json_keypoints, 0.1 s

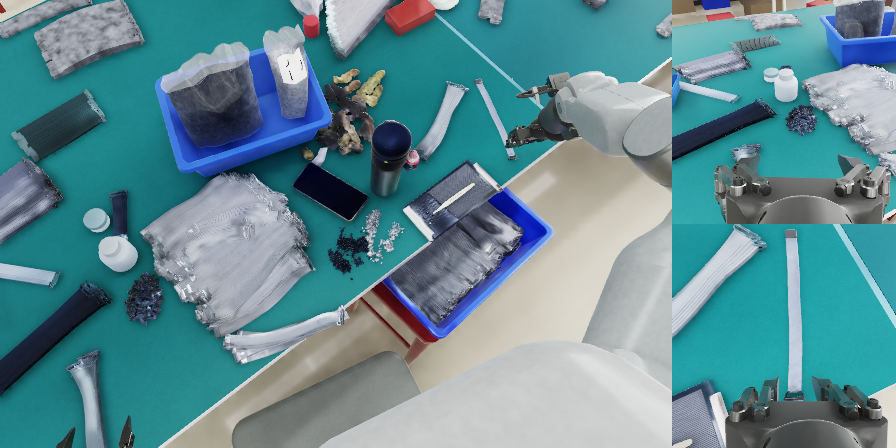R 521 -659 38, 31 -5 -95, -18 -98 0, 40. L 298 336 180, 78 -21 -58, -24 -97 2, 89. Camera 116 1 1051, 36 -17 -92, -42 -91 0
{"right": {"points": [484.3, -653.0, 151.6, 526.3, -629.9, 37.7, 515.6, -688.5, 37.4]}, "left": {"points": [203.3, 360.6, 250.6, 284.4, 282.8, 181.6, 310.6, 389.0, 179.3]}}

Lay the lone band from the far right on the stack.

{"right": {"points": [499.2, -657.7, 140.6, 541.1, -634.5, 26.6, 530.4, -693.8, 26.5]}}
